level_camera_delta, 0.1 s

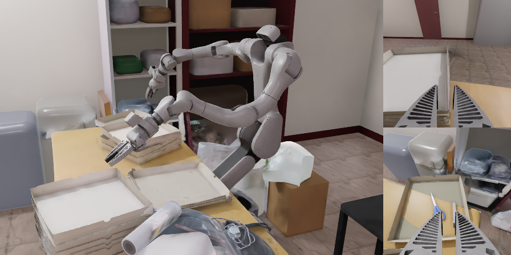R -278 704 2523, -41 79 45, 74 0 67, 30. L -327 675 1454, -71 54 -46, -52 5 85, 37. Camera 919, 0 34 94, 100 0 0

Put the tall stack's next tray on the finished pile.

R500500500500500500501 L486522491500500500493
